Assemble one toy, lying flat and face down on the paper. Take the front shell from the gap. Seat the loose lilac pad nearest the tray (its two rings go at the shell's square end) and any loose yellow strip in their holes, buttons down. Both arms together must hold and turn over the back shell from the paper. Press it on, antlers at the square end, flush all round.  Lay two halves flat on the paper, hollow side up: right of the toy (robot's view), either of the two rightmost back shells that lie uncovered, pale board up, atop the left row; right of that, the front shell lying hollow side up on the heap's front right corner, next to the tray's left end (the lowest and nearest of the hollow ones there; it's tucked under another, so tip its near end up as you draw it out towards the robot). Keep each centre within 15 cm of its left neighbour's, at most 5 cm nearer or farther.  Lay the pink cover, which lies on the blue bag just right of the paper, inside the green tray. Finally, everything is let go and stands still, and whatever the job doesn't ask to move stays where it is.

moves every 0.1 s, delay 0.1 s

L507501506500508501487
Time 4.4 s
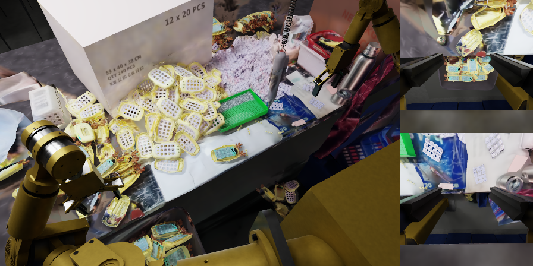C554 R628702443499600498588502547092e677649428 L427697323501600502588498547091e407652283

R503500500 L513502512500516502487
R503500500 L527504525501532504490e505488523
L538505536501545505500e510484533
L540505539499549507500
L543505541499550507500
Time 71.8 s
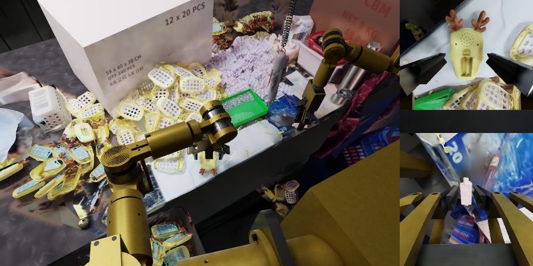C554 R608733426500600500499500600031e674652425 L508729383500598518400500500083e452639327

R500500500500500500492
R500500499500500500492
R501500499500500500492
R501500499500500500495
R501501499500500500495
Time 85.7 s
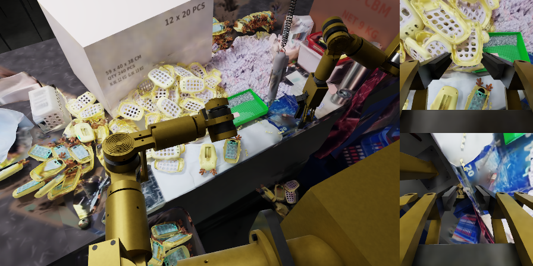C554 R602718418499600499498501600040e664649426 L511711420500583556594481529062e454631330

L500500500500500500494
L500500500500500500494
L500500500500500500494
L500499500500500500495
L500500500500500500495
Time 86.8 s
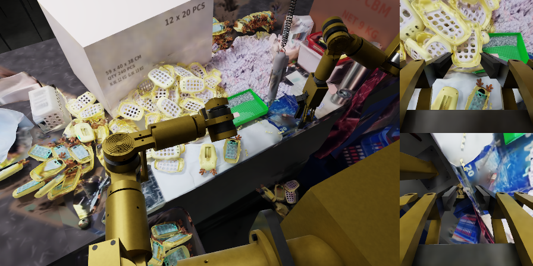C554 R602718418499600499498501600040e664649426 L511711419501583556593479530056e453631330

L501496494498496494490
L502496494497497493490
L505494494496497494490
L505494494495497495490
L509494495495499496490
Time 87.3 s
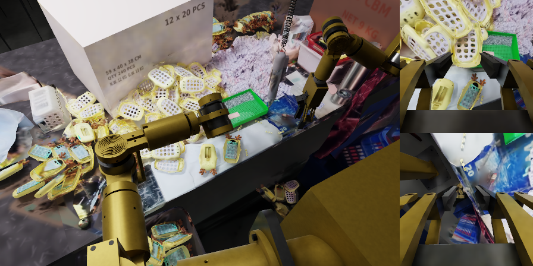C554 R602718418499600499498501600040e664649426 L513709415507586551588471537056e451630330

L510494495494500498490
L510493494494501499490
L512492493495502499490
L510492491496502500490
L510492488497502500490
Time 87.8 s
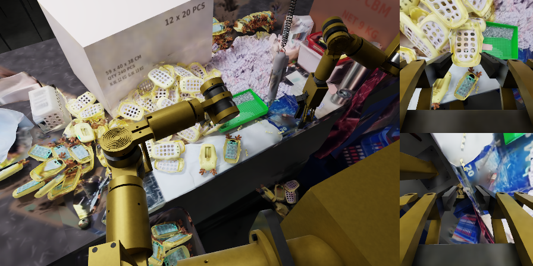C554 R602718418499600499498501600040e664649426 L517707412509590542588473539056e454626331

L510493485499503501490
L511494481500503501490
L521500484503507503490
L531507489506512505490
L540514491507515507490
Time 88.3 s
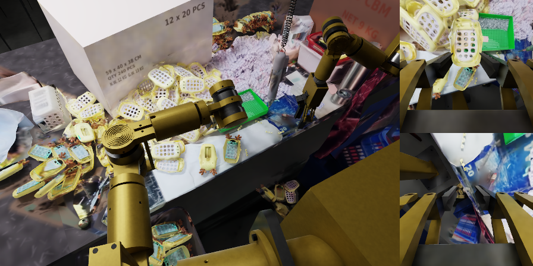C554 R602718418499600499498501600040e664649426 L526704405510589544593476528056e459625332

L545518494508516508490
L548519495508517509490
L548519494508517510490
L544520495508515509490e536516497
L541522494507514508490e534517495
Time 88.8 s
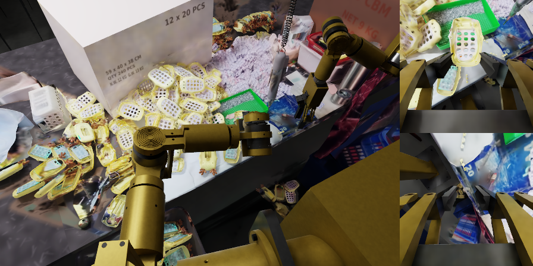C554 R602718418499600499498501600040e664649426 L548713403510583555599490497055e473630333

L531528491504510506490
L520531491503506504490
L510531492501502502490
L504530493
L502521496
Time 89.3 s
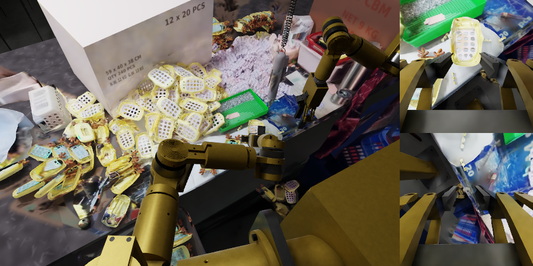C554 R602718418499600499498501600040e664649426 L558727400510581558599497487055e483638330

L500515498
L500507499500500500522
L500503499500500500522
L501500500500500500517
hold
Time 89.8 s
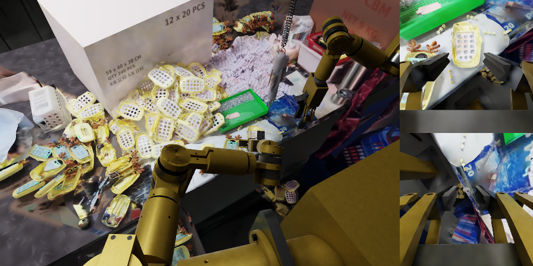C554 R602718418499600499498501600040e664649426 L558731400510581558599497487075e484641329

hold
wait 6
L499491500
L499482499
L493471493
L486462489
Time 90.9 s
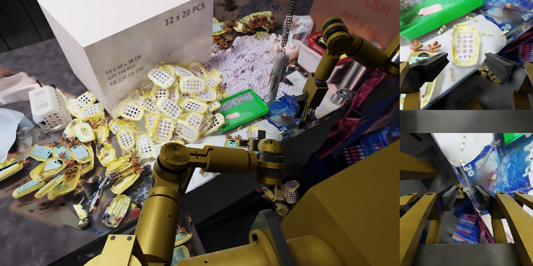C554 R602718418499600499498501600040e664649426 L557727398510582557599497487075e482639330

L473459480
L463459472
L460462470
L462464471e460496498
L468471477e469501496
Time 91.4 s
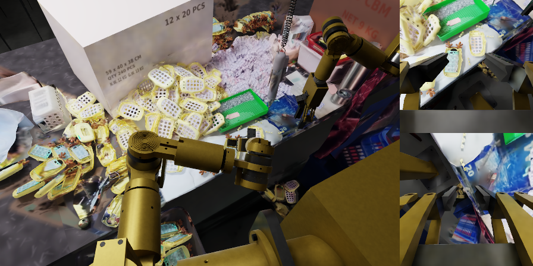C554 R602718418499600499498501600040e664649426 L540705383510581558599497487075e465631332

L476478480
L484486487
L490491493
L495496497e495507497
L499499499e498508498
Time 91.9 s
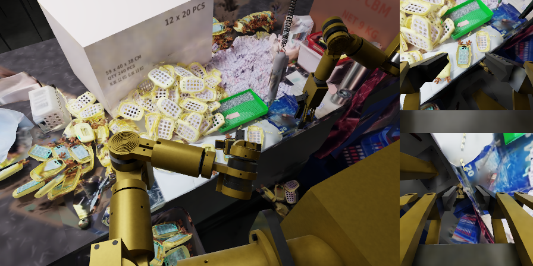C554 R602718418499600499498501600040e664649426 L532697378510581558599497487075e457631331

L501501499
hold
hold
hold
hold
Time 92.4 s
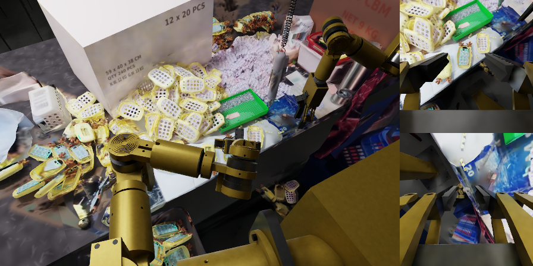C554 R602718418499600499498501600040e664649426 L532697378510581558599497487075e457632331

hold
hold
hold
hold
hold
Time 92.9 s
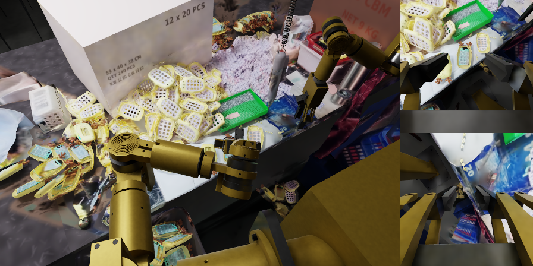C554 R602718418499600499498501600040e664649426 L532697378510581558599497487075e457632331

hold
hold
hold
hold
hold
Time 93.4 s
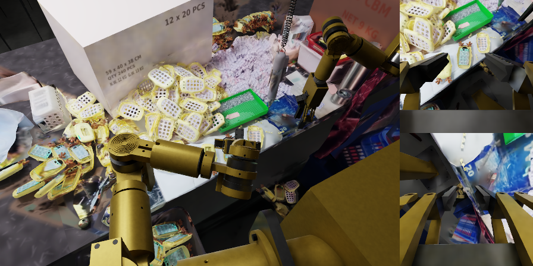C554 R602718418499600499498501600040e664649426 L532697378510581558599497487075e457632331

done
